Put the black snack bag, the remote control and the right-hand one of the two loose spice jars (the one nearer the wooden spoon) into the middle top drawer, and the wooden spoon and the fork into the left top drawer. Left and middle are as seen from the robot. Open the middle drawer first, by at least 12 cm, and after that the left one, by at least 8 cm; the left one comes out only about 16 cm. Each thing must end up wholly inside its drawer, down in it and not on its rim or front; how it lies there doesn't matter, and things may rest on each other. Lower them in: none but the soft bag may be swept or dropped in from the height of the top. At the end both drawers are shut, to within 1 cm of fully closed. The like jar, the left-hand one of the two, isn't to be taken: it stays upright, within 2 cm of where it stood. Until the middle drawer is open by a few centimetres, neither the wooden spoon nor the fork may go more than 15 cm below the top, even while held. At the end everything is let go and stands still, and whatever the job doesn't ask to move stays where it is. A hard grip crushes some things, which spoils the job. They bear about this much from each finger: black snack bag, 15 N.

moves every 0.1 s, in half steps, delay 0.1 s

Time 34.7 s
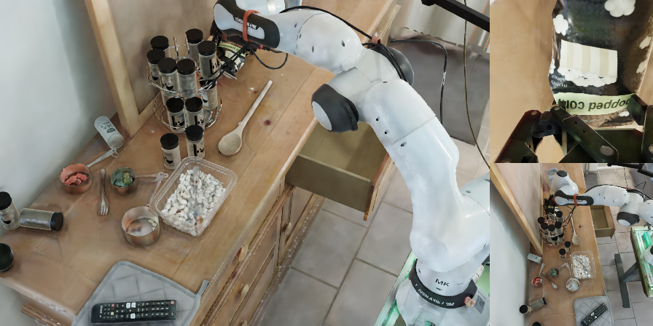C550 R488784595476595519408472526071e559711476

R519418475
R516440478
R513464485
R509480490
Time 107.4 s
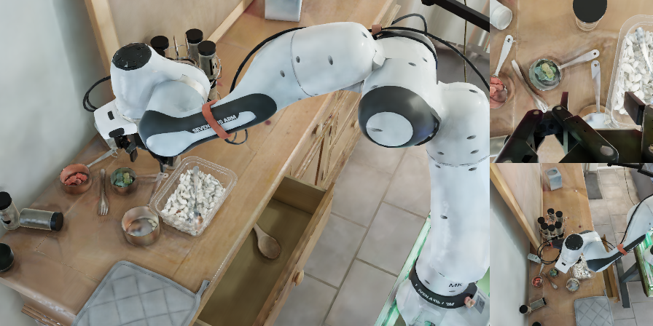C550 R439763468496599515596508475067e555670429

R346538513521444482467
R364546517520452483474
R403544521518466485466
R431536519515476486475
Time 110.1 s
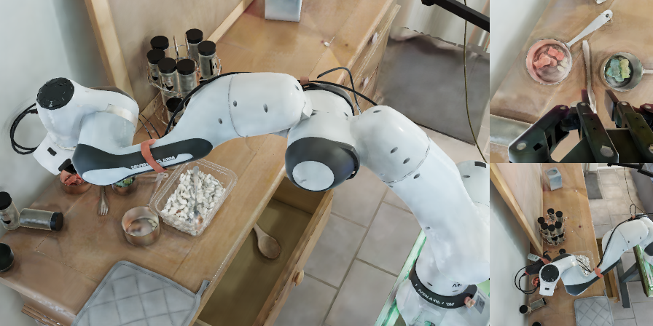C550 R413776469499597525599499510024e532697430

R502588501501486503500
R500574513499488502500
R498562520499490502500
R494548523499492504500
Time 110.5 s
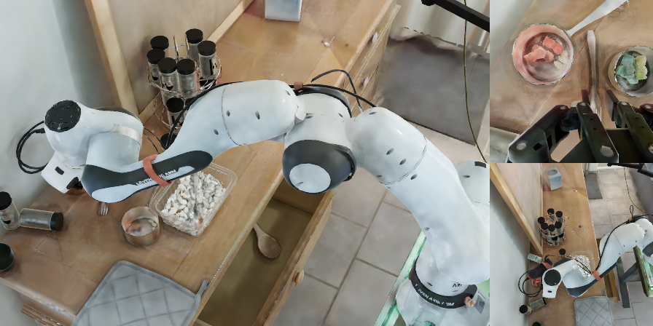C550 R414788469499597526599498513024e531700431

R492538525499492504500
R493526517499492504476
R491514510499492504476
R490506505499492504478
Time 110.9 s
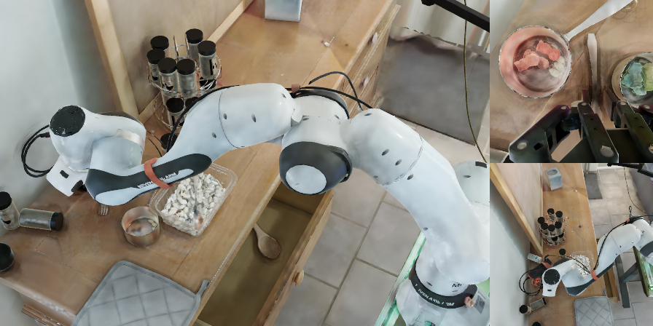C550 R414793472499597526599498514016e530702432

R490504505499492504485
R490504505499494504485
R490504505499494504485
R492506504499494504490
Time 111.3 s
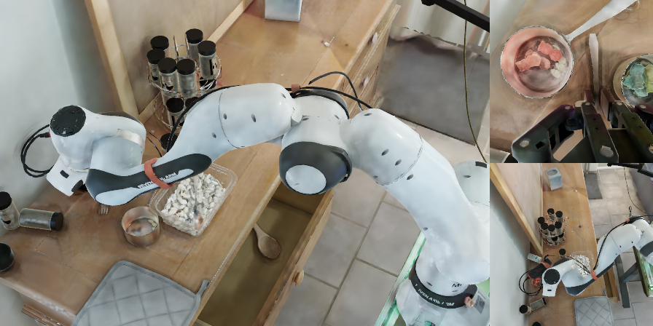C550 R413793472498597526599498515016e530702432

R495506503
R498506499
R501506496
R504506495
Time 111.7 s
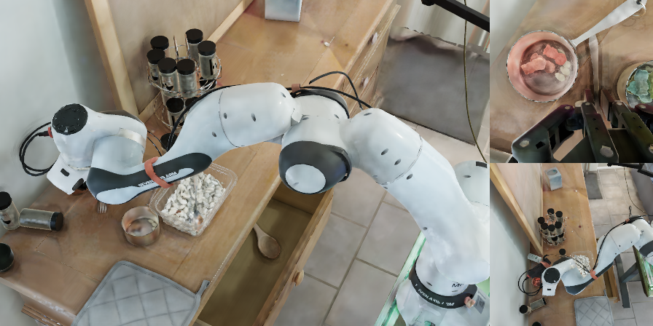C550 R412792473496596526599500517016e530702433

R504506495
R504506495
R504506495
R504504495
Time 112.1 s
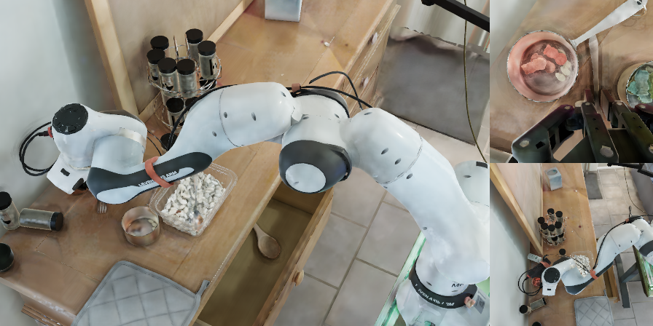C550 R412793473496596526599500517016e530702433

R504504495
R507496479
R509486465
R511460453
R517432449
R517404459
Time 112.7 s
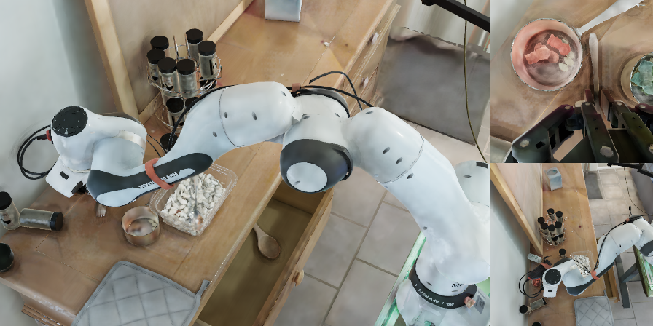C550 R412791468495597524598501519016e531700432

R519384473503506499490
R525396483501508496490
R526414490502508494490
R526446492500508494490
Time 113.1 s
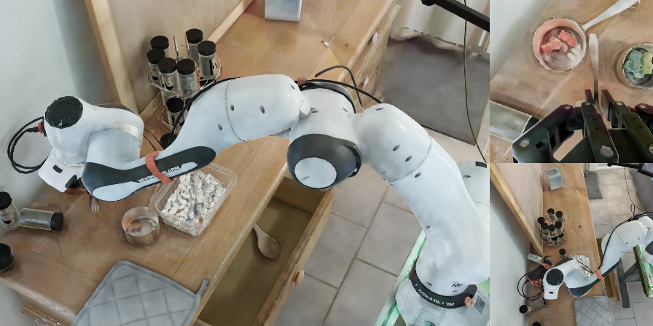C550 R411778465493596525598502520016e533695430

R523468493499508496490
R520478492499506496490
R520480492499506496490
R519478494499506496490
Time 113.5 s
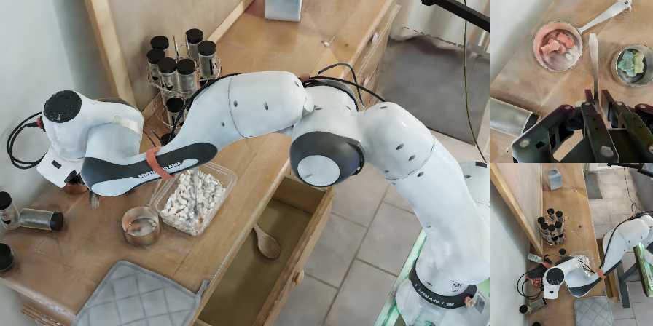C550 R412777465494596526598501520016e534694430

R517478493499506496490
R517478493499506496490
R513484494
R507490498
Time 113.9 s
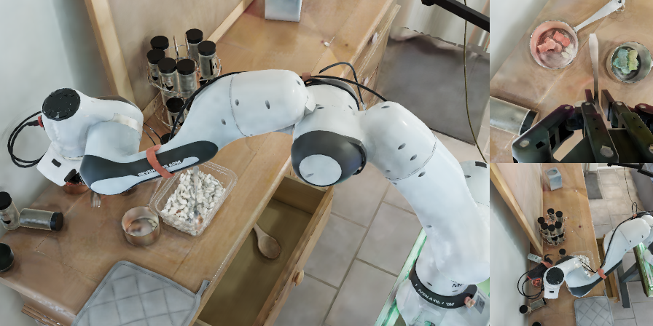C550 R414775464496597525598500518016e534693430

R504498501
R501504504
R501506504
R499504502
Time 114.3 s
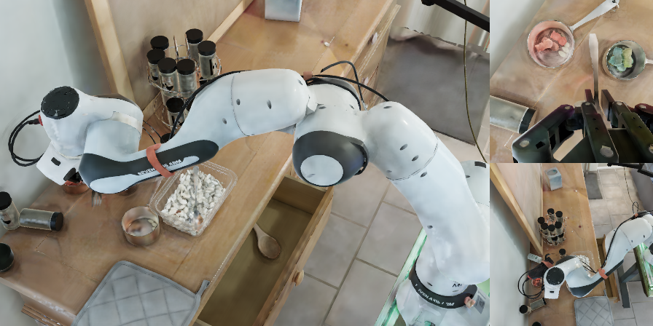C550 R414774464497597525599499517016e534692429

R497502501
R496500499
R496500499
R496500501
R496500501
R496500501
R496500501
R496500501
R496500501
R496500501
R496500501
R496500501
R512488502499504502490
R527476500499508502490
R568462499499524502490
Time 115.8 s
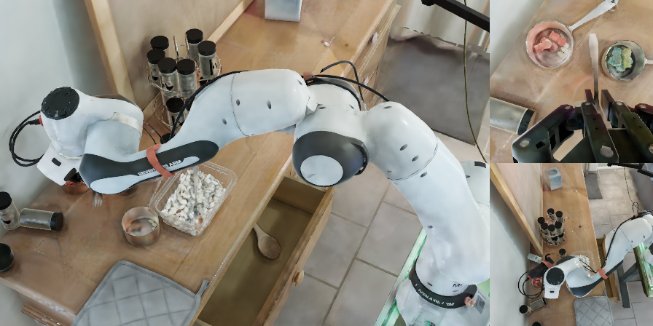C550 R415774464497597525599499516016e536690429

R606452497497540501490
R644452490497558501490
R669456485497570501490
R679468478496576499490
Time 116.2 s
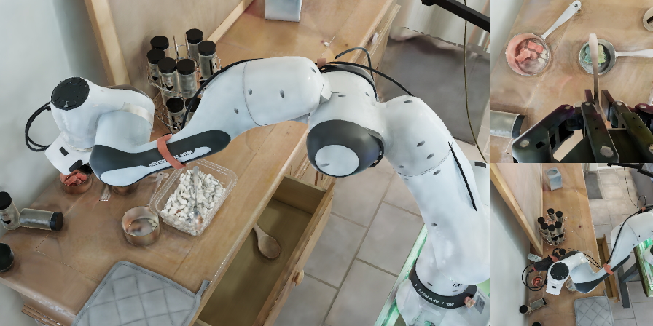C550 R427767464501597525600501491016e543680427

R683478475496580499490
R679488472496582499490
R678492471496582499490
R672496470497582497490
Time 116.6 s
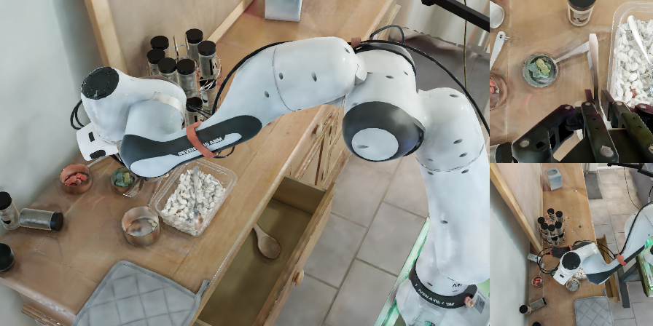C550 R448764462510598520587501451016e556668424

R670496469497582497490
R665498470499582497490
R660496472499584497490
R657496475497584497490
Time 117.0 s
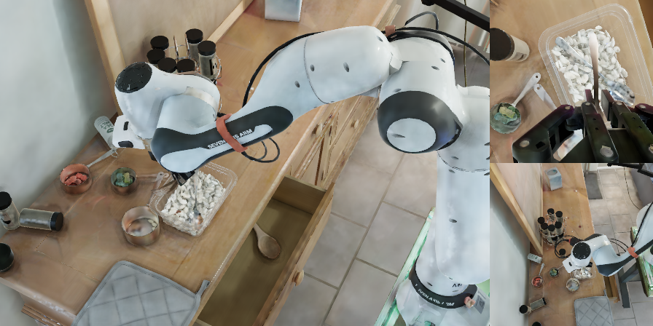C550 R468764459516598512559500419016e568660422

R652496478497582497490
R649496483496582499490
R643496486496582499490
R637496492496582499490
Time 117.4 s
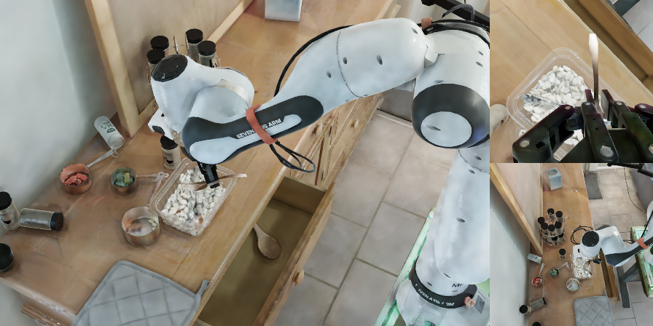C550 R486764457519598502520498402016e580655419

R632496496499582497490
R623496504499582497490
R615496508499582497490
R604498517496582499490
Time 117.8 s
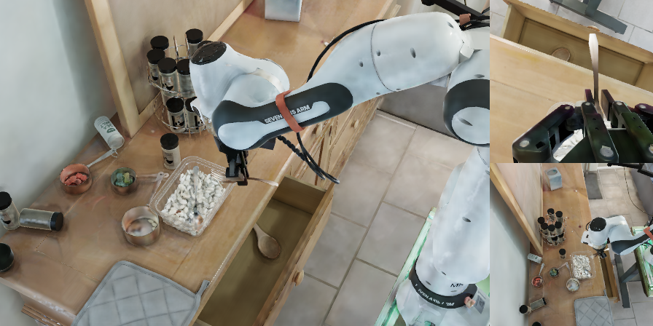C550 R502764459518598492478496403016e591653417

R594498522496582499490
R586504526496582499490
R579508528498582499490
R572516523498582499490
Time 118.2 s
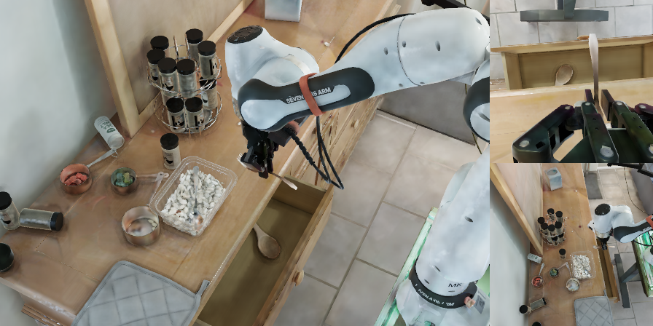C550 R513764465512598483439494421016e599652416

R567522520498582499490
R565528513498582499490
R563534508498582499490
R561542501500582500490
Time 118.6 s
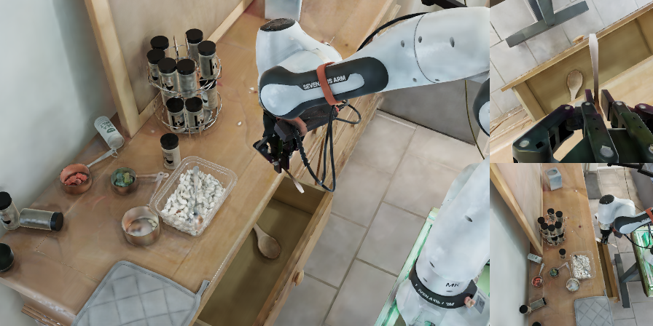C550 R522767469504597478412493454016e604652414

R558550496500582500490
R557560491497580501490
R556570489497578501490
R545588490495560503490
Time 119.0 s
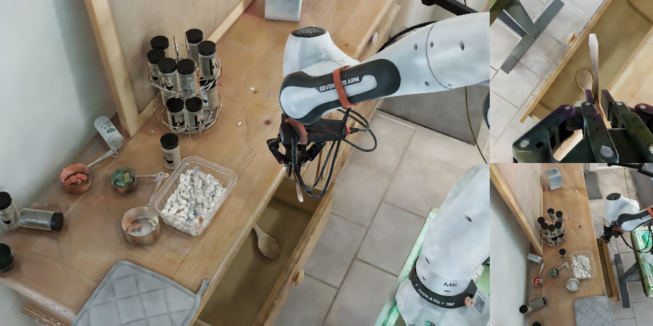C550 R528775470493597477401491494016e607652413

R537604491494542504490
R521616492493522508490
R509628497492508510490
R500634500494496517490
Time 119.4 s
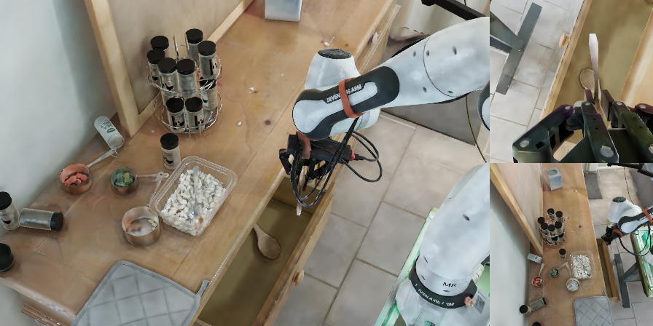C550 R531789469482595476402485513016e603652416

R492638504499492523490
R489640509508486532490
R486640512519482538490
R482628517533464536490e362550575
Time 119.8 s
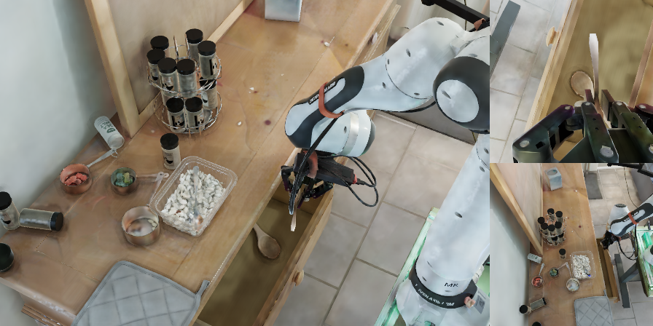C550 R529806469466591476406469513016e589654426

R474618521542448533490e369556573
R465610522550432527490e375560567
R462606521554420522490e383564563
R463604517550414514490e388568560
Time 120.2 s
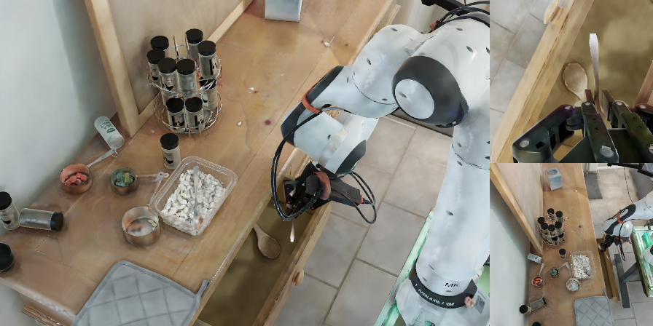C550 R527816472457589483411456493016e578659432

R465604516546414509490e395572558
R470602515533430502490
R473600512520450498490
R476592509506478494490
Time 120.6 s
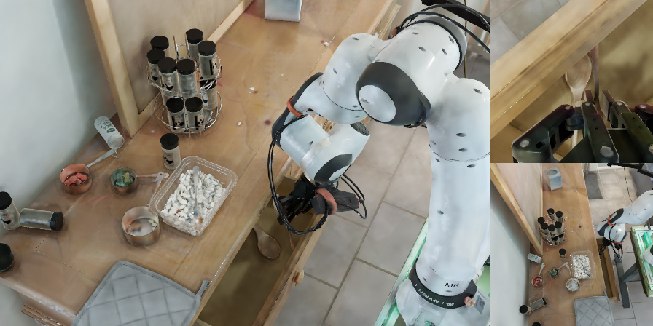C550 R523829474458589486424456452016e564667440

R477588505496498494490
R479584501490508492490
R479582500487514494490
R480576498485516493490
